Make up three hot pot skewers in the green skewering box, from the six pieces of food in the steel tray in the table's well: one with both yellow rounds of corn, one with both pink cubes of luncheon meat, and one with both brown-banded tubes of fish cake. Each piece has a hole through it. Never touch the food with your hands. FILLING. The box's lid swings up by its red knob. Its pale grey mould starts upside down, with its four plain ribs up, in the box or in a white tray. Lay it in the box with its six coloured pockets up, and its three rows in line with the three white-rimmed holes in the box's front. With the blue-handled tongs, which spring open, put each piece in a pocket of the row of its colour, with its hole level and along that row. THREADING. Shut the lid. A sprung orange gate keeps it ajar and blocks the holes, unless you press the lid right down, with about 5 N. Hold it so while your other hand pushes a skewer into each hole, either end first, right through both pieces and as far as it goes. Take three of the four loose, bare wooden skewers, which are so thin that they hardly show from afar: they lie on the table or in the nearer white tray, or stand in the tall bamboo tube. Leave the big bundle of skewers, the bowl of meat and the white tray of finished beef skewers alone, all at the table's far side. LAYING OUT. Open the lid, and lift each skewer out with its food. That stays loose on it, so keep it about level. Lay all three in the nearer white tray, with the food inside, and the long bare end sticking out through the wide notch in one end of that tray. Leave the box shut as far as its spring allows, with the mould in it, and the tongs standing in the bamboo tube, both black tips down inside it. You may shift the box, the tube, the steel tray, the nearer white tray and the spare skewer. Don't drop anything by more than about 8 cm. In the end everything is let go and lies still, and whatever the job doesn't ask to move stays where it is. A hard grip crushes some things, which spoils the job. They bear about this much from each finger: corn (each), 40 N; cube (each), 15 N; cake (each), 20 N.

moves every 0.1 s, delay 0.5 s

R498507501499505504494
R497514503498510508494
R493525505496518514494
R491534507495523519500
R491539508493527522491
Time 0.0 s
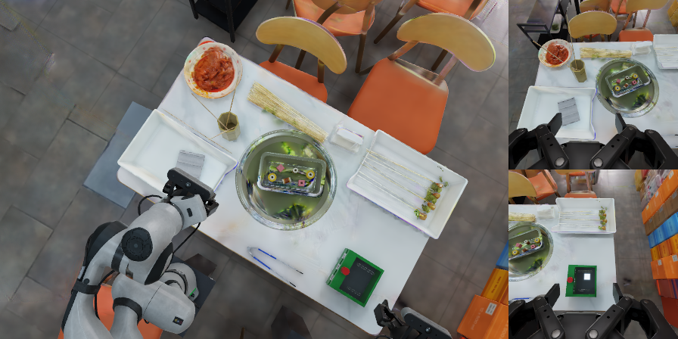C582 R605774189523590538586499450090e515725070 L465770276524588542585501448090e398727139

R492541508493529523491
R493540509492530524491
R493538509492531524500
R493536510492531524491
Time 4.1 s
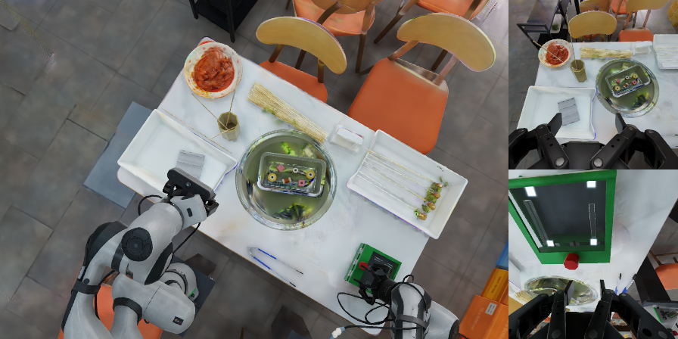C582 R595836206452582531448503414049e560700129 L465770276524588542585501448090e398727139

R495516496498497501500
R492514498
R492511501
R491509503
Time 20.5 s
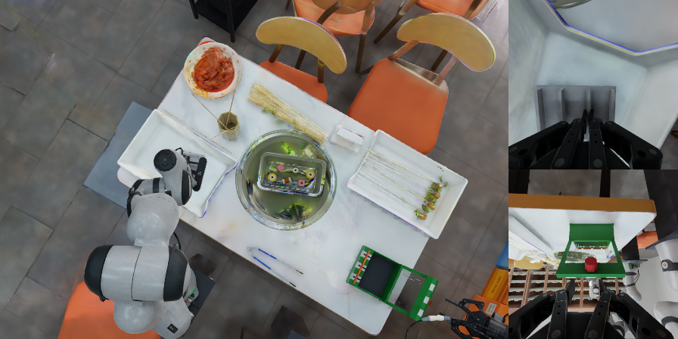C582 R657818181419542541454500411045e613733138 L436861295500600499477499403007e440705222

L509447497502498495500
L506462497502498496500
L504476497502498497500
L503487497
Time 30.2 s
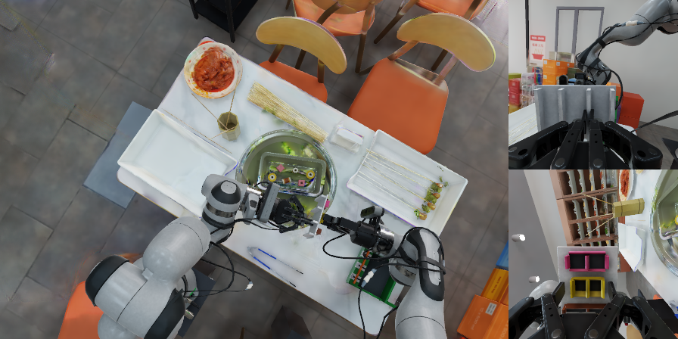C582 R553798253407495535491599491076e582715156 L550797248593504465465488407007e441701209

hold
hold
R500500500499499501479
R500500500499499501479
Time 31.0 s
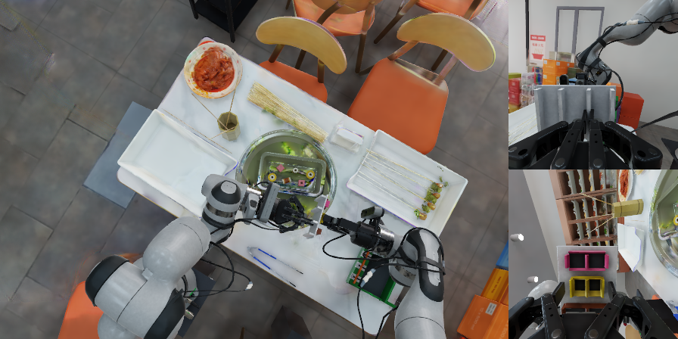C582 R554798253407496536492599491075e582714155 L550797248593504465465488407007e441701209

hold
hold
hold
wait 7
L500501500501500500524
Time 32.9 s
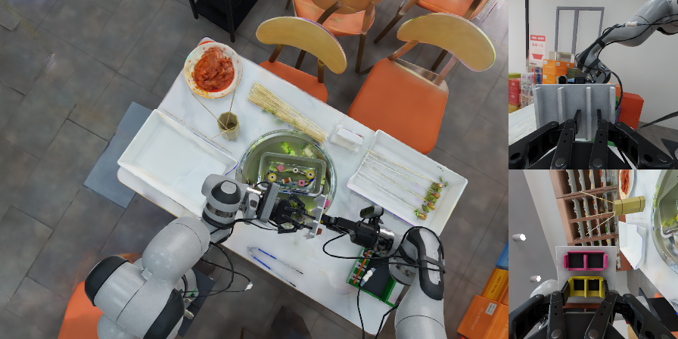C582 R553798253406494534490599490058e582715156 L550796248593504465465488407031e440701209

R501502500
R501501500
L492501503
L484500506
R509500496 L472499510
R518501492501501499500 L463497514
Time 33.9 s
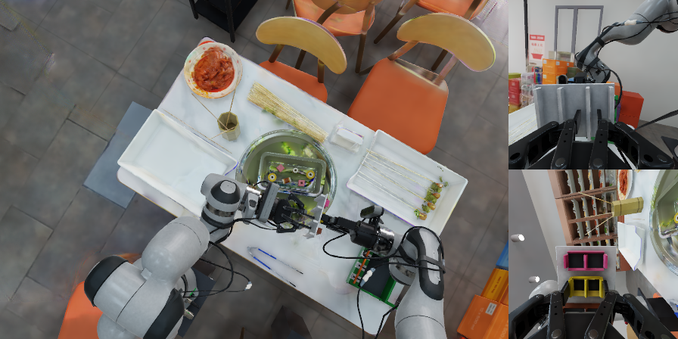C582 R554798253406495535491599489058e582715156 L548798249593506464465489407031e440701210

R540519463487501467500 L483488500498500497500
R536520462486501466500 L490489498498500497500
R533521460486502466500 L494489496498501497500
R532523459487502466500 L495490496498501497500
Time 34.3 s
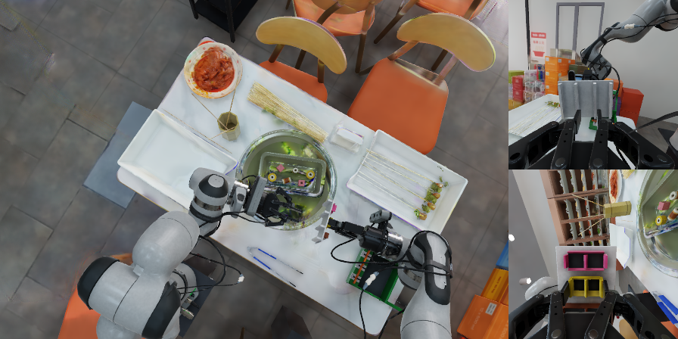C582 R562803248406506534501599486058e582714154 L539799254593507465466489407031e437701210

R532525458487502466500 L495490496498501497500
R532525458487502466500 L495491497
R532525458487502467500 L495492498
R531525458487502467500 L496494499
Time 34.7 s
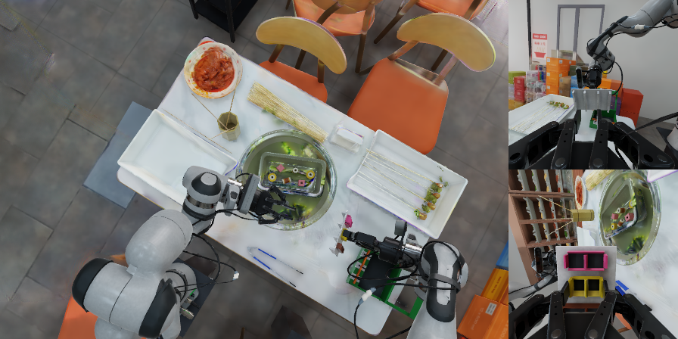C582 R578812238414541531534591475058e576708146 L535798255594507465466489407031e435701211

R532525458487501467500 L498495499
R532525458487501467500 L499497499
R531525459488501467500
R530526460488502468500
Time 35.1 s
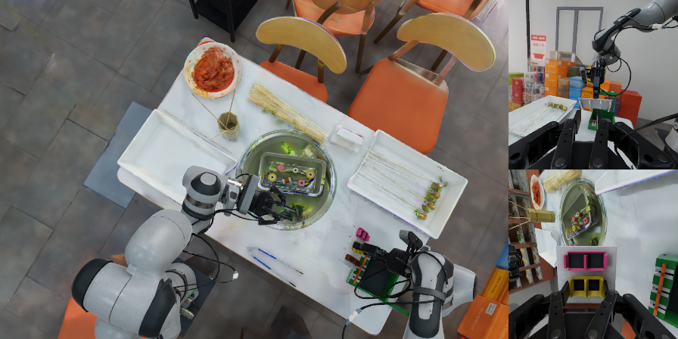C582 R593822225439576522567564463058e566703138 L534797254593505464465489407031e435701210

R523528465490502474500
R517530471493502479500 L501502501
R510530478495501486500 L501502501
R507530484497501491500 L501502501
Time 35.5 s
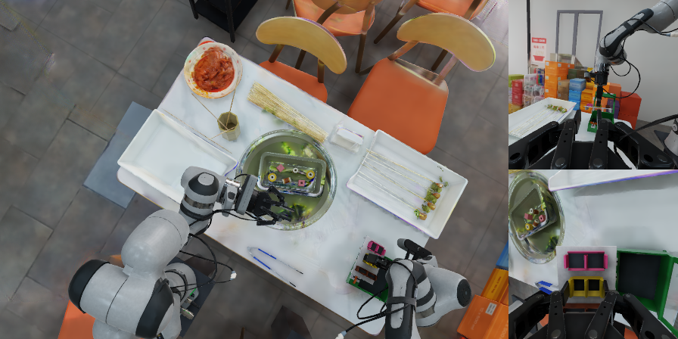C582 R605829215466593512583535457058e560701134 L533796254593503464465489407031e434701210

R503528489498501496500 L501502501
R502527494 L501502501
R501520496 L501502501
R500513498 L501502501
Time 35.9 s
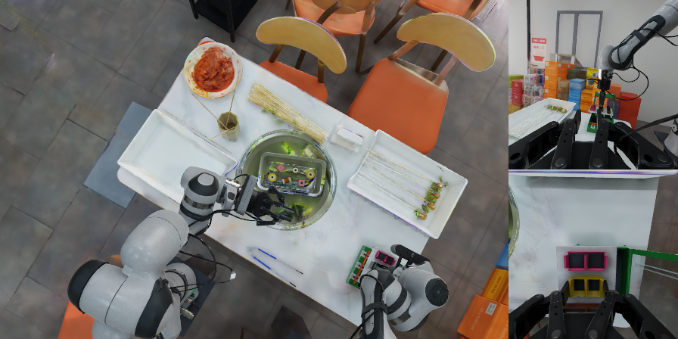C582 R614838206494600502589506455058e557700132 L533796254593503464465489407031e433701210

R499508498 L501502501
R499504499 L501502501
R499503499 L501502501
R499503499 L501502501
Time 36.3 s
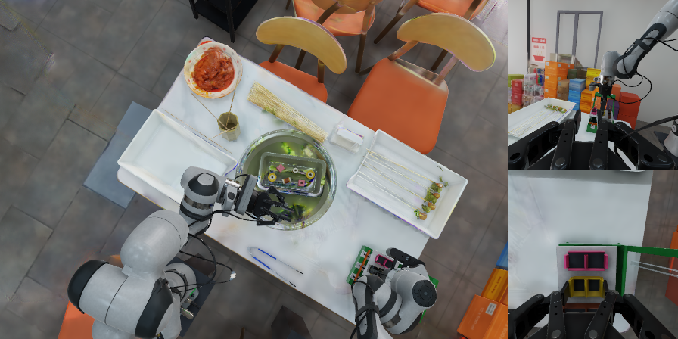C582 R615845203500600501589501455058e559701134 L533796254593503464465488407031e433701210

R499503499 L501502501
R499503499 L501502501
R500502499 L501502501
L501501501
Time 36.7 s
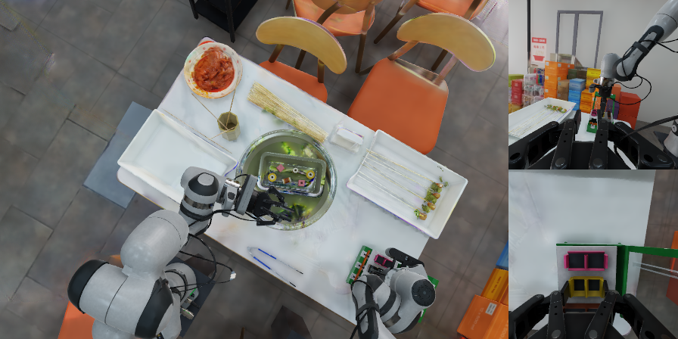C582 R615846203499600500589501455058e560701135 L533796254593503464465488407031e433701210

hold
hold
hold
hold
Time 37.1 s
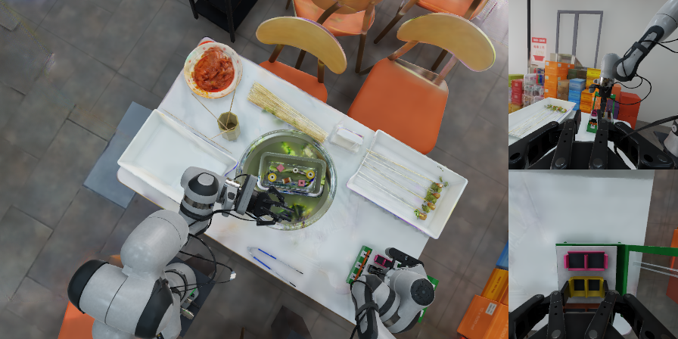C582 R615847203500600500589500454058e561701135 L533796254593503464465488407031e433701210

R502505498
R504510495501500499500
R505515492
R505517490
R504516490
R503511492
R503509494
R504509494
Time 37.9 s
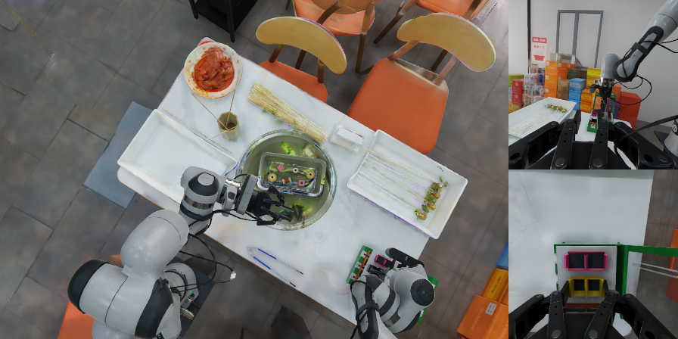C582 R616849202500600501589500454058e562702136 L533796254593503465465488407031e433701210

R505511493
R507512492
R508513490
R507513490
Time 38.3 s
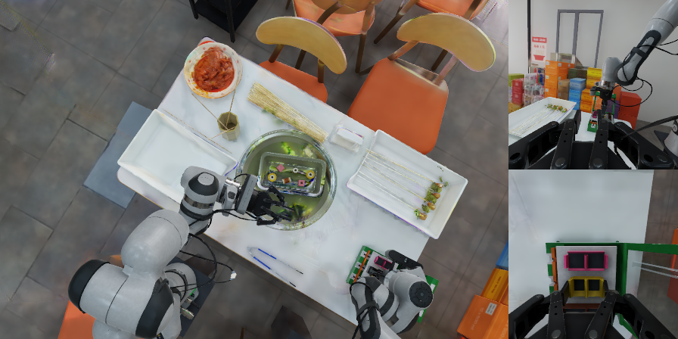C582 R617852201500600501589500454058e564702138 L533796254593504465465488407031e434701210

R505513490
R503509493
R502504496
R503500497
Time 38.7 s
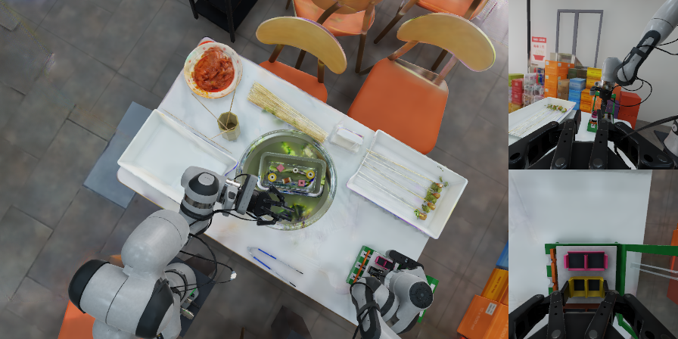C582 R618852201501600501589500453058e565702138 L534796254593504464465488407031e434701210

R503499497
R503499498
R503499498
R502499498
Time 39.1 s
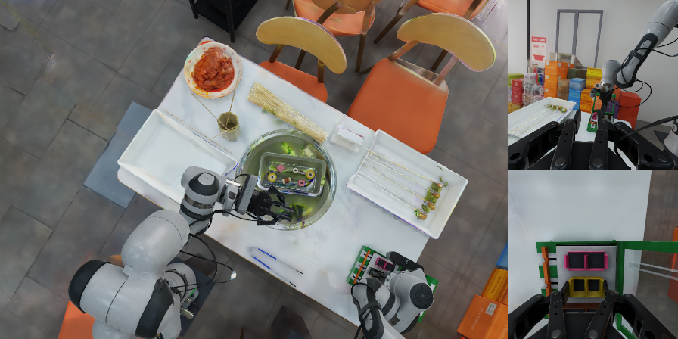C582 R619855199500600501588500453058e567703139 L534796254593504464465488407031e434701210

R502503498
R502508499
R501511499
R501514499
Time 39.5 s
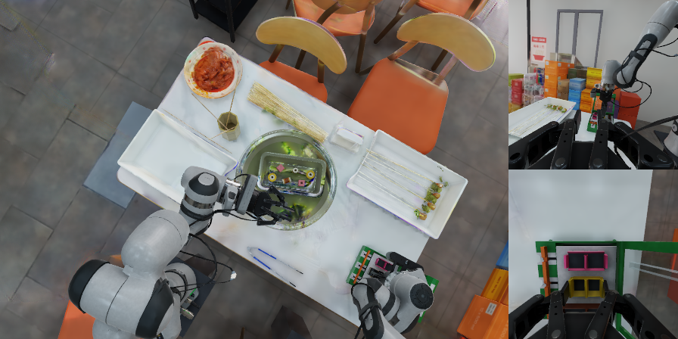C582 R619856199500600501589500454058e567703139 L534796254593504464465488407031e434701210

R500515499
R500516499
R499515499
R499515499
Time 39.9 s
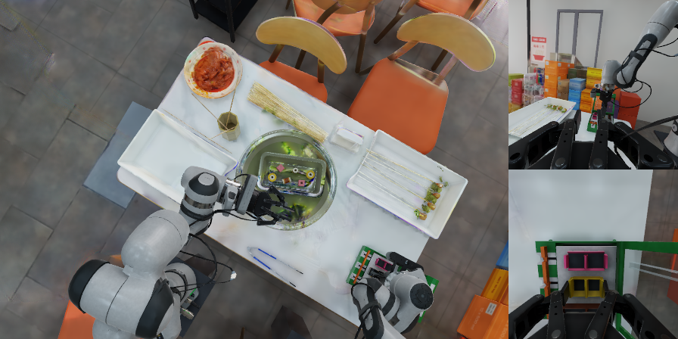C582 R619856199500600501589500454058e568703140 L534796254593504464465488407031e434701210

R499511500
R498508500
R498506500
R498504500
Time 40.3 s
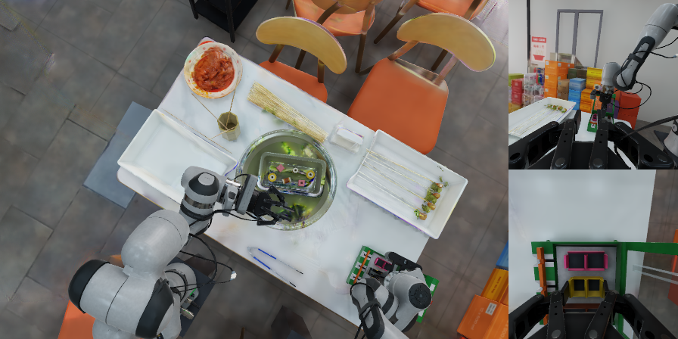C582 R619859199500600501589500454058e570704141 L534796254593504464465488407031e434701210

R498504500
R498504500
R498504500
R498504500
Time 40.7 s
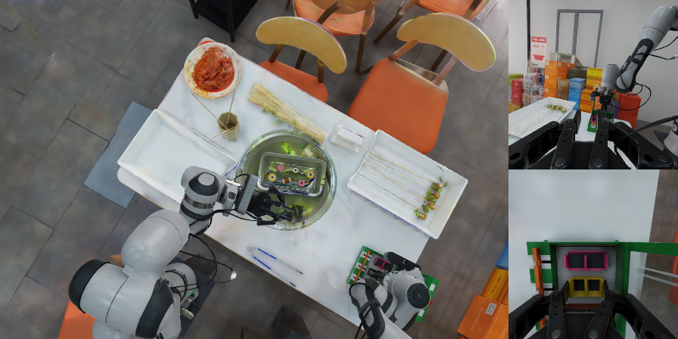C582 R619861199500600501589500455058e571705143 L534796254593504464465488407031e434701210

R498503500
R498502500
R498502500
R498502500
R498502500
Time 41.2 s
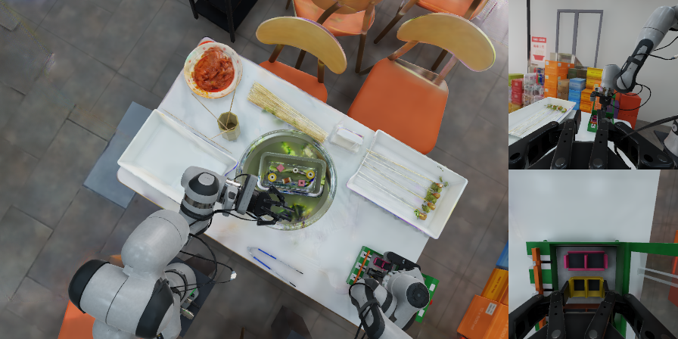C582 R619861199501600501589500455058e572705143 L534796254593504464465488407031e434701210

R498502500
R499502500
R499501500500501500508 L500507493503500505500
R499501500500500500508 L501513486506501510500
R497492500500500500508 L502521472510503518514
R497482502 L501522459513505523514
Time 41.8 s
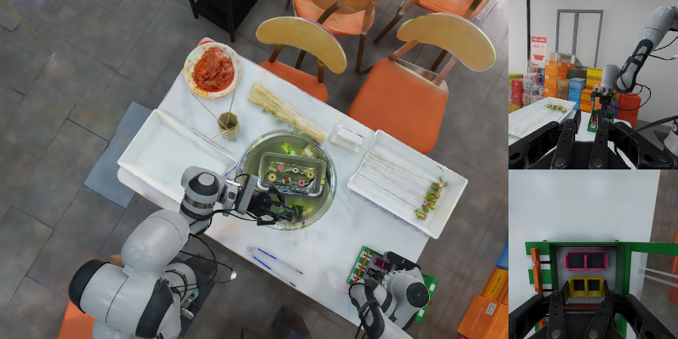C582 R619862199501600501589500454058e572706143 L534796254593504464465488407031e434701210

R497464502 L499522450516506526513
R495447503 L497521446517506527500
R493440504 L495523445517506527511
R491440505 L494527446518507527512
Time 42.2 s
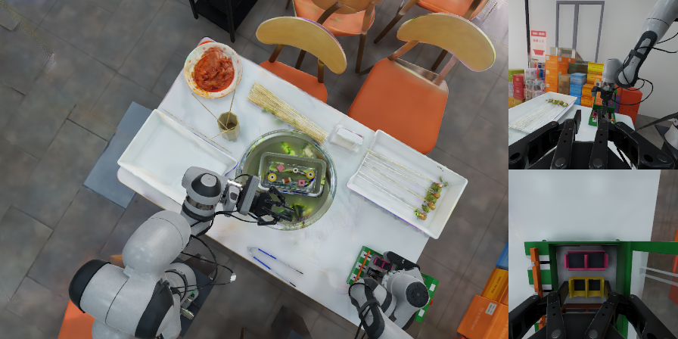C582 R619862199500600501589500454065e572706143 L534801253593512464466489407031e433701209

R490454503 L494531448518507528511
R490469501 L494534450518507529500
R490482500 L495536451518507530511
R490489499 L495537453518507530511
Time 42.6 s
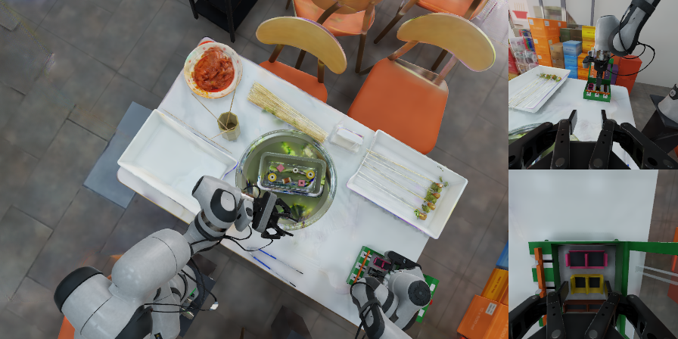C582 R619858199500600499589500453065e569704141 L537811242582545464463492407045e424700202

R490491499 L495539455518506530511
R491490500 L495543458518506530500
R493490500 L495546462517506530509
R496490498 L498546466517506530509
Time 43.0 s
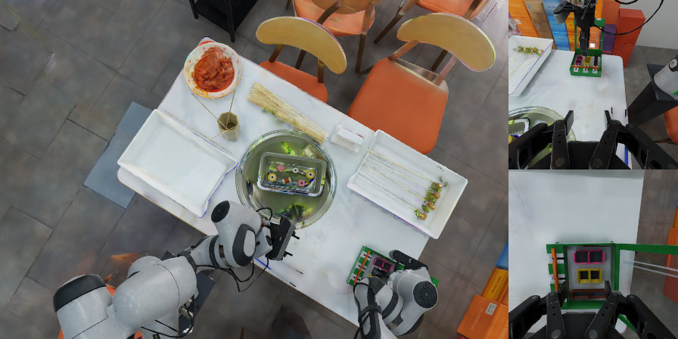C582 R619847200502600499588498453065e561701135 L537820227561573469458497409056e421699195

R498492497 L501545473513505526509
R500496497 L502545478510504522500
R501500498 L502542487506502516500
R502502500 L500539494503502512500
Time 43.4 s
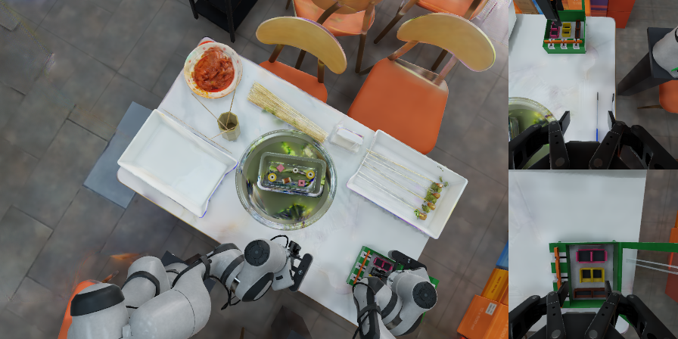C582 R617846201500600500588500453065e560701134 L536831209528595485452500412068e430699190

R502503501 L498533500501501508500
R503503501 L497528503500501506500
R502503501 L497518505501501503500
R502503502 L498510505
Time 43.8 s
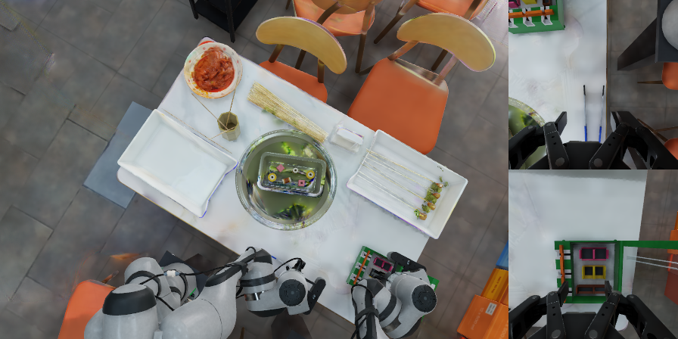C582 R616844200501600501589500454065e557700132 L536842200508600497448502414076e442700191

R501503502 L498505505
R501503503 L497502505
R501503503 L497502505
R501502503 L497502505
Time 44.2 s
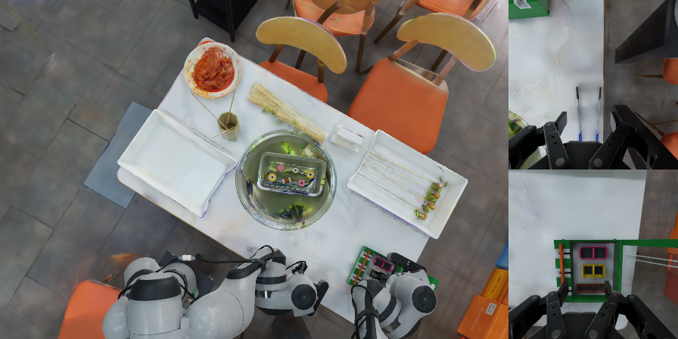C582 R616844200501600501589500454065e557700132 L537851198500600498448499415076e452702195

R502501503 L497502504
R502500503 L497502503
R502500502 L497502502
L497502501
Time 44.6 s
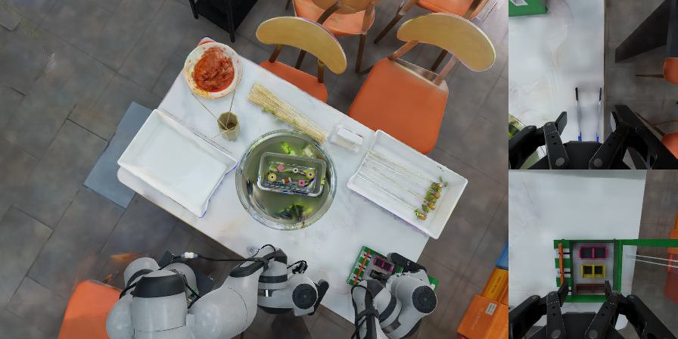C582 R616844199501600501589500454065e557700132 L537853198500600498448499415076e454703196

L497502500
L498501500
hold
hold
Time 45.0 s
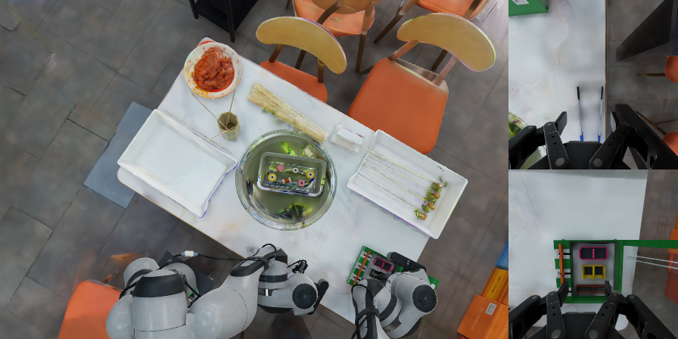C582 R616845200501600501589500454065e558700133 L537853199500600499447500415076e454703197

hold
L499507501
L499515502
L500523501
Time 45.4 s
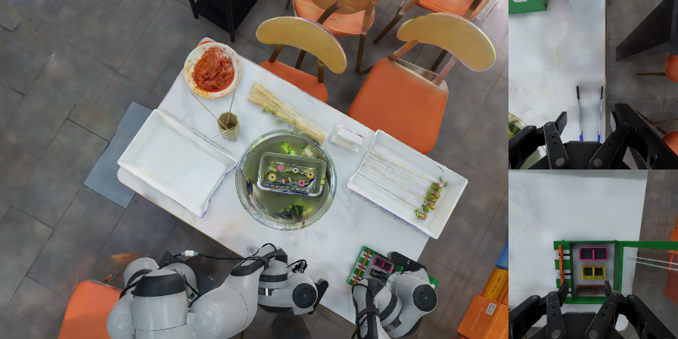C582 R616845200501600501589500454065e558700133 L536853199500600499447499415076e455703197

L501527500
L502524498500499499500
L503521497
L504516497
L505513496
L506510497
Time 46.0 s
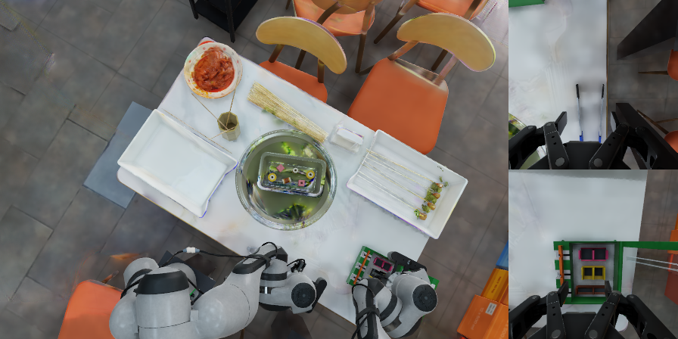C582 R616845200501600501589500454065e558700133 L535856200499600501447500415076e457704198

L507509497
L507509497
L507510497
L508509497
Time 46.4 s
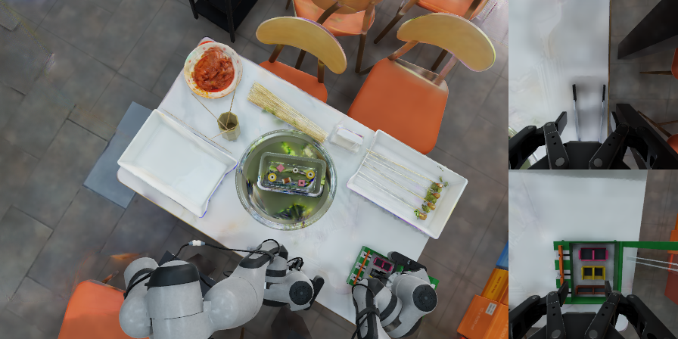C582 R616845200501600501589500454065e558700133 L534863201499600501448500415076e462706201

L508506497
L508504498
L508501498
L508500498
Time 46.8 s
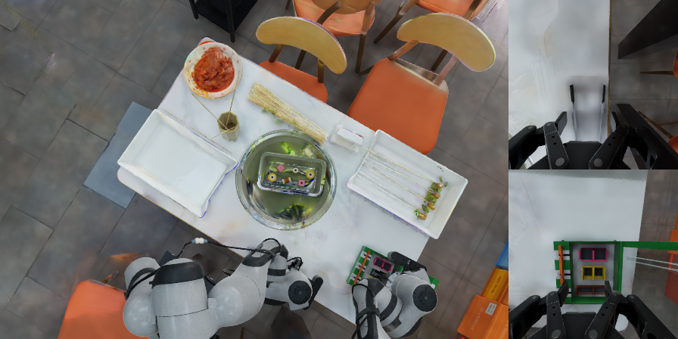C582 R616845200501600501589500454065e558700133 L534866201499600501448500415076e465708202

L508500498
L507500498
L506500498
L504501498
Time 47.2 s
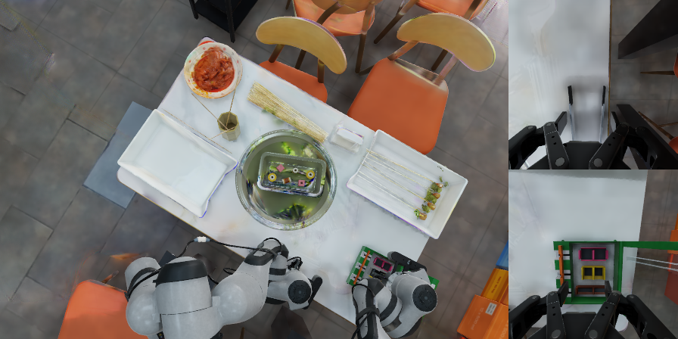C582 R616845200501600501589500454065e558700133 L534868200499600501448500415076e466709203

L502501499
hold
hold
hold
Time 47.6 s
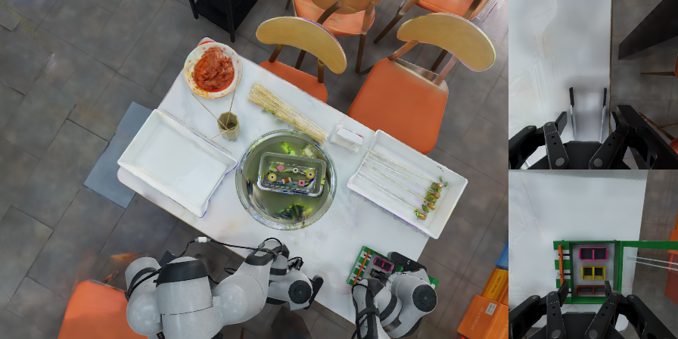C582 R616845200501600501589500454065e558700133 L535867200500600501448500415076e467709203

hold
hold
L500499500500501500460
L500499500500500500460
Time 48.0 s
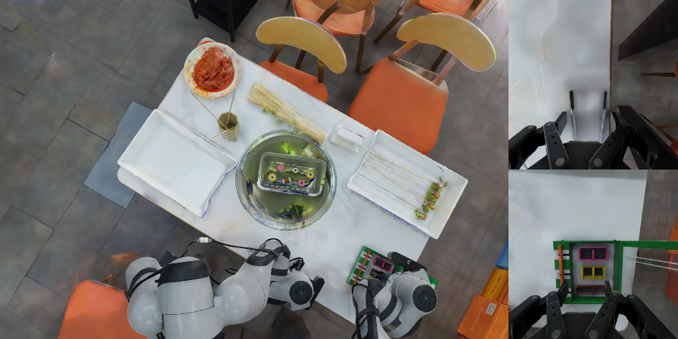C582 R616845200501600501589500454065e558700133 L536868200500600500448500415076e467709203

L500499500500500500460
L500499500500500500460
L499500500500501500466
L499500500500501500477
L498500500500501500491
